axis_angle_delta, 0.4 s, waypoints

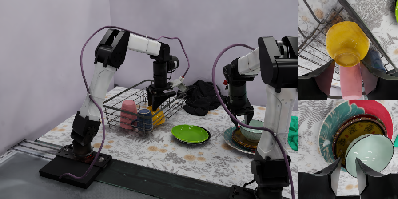R 316 -201 91, 42 -9 -90, 32 -92 24, 31. L 349 171 94, 3 -4 -100, -76 -65 1, 54. Camera -684 -224 579, 86 35 -38, 37 -93 0

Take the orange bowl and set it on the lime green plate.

right position: -0.4 0.9 5.5; rotation: 0.94 -0.15 0.32 12.6; gripper: 3.2
left position: 0.0 0.0 4.0; rotation: -0.60 0.40 -0.70 0.2; gripper: 1.2
